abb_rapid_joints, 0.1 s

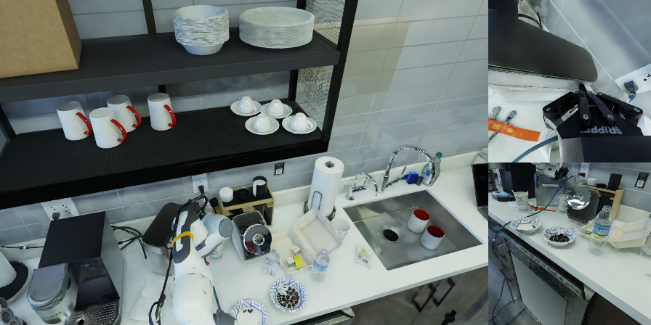R joints 14 48 -25 -67 80 145 66, 916 11 198, 73 36 -58, 66 -59 47, 1. Camera -65 18 1287, 75 -20 -63, -26 -97 0
MoveAbsJ [13.6,48.4,-25.0,-67.1,79.6,145.2,65.9], vmax, fine, tool0;
g_MoveTo 0.8;

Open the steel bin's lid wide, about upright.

MoveAbsJ [12.0,53.8,-26.0,-58.3,77.2,143.4,71.3], vmax, fine, tool0;
g_MoveTo 0.2;
